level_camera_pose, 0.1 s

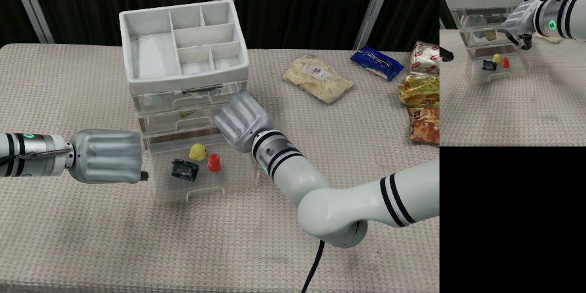R 48 632 462, -3 99 14, -69 -12 72, 14, tips -19 104 106, -40 120 134, -36 84 80, -50 86 65, -64 81 48. L -176 609 363, -16 97 19, 98 14 16, 33, tips -3 96 118, 16 125 146, 18 85 84, 34 85 74, 52 85 66. Camera 712, 1 82 57, 100 -1 0
R512658365497599514431488572014t500500500i500500500m500500500r500500500l500500500 L456652341484597519598514516033t500500500i500500500m500500500r500500500l500500500

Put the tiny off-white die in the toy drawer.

R507666365498599513432489572008 L444651335485597518596511524039t500500499i500499500
